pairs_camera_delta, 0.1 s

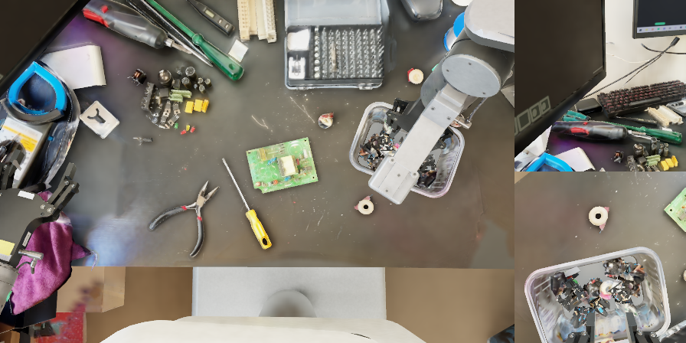R 216 -50 769, -2 25 97, -81 -57 13, 29. L -292 -6 727, 26 -88 38, 96 25 -8, 70. Camera 855, -6 -15 -99

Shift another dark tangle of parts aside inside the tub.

R: position x=-1 y=+0 z=+0 rotation rx=-0.2 ry=-1.3 rz=-11.3 grip=+1
